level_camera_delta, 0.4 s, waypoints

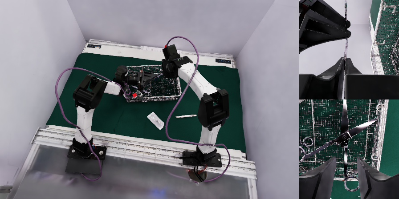R 108 771 581, -5 82 57, 100 0 10, 33. L 24 778 582, 100 1 -6, -1 100 -1, 3. Camera 932, 0 88 48, 100 0 0

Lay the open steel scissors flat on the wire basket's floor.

R500500500499500500499 L500500500500500500497
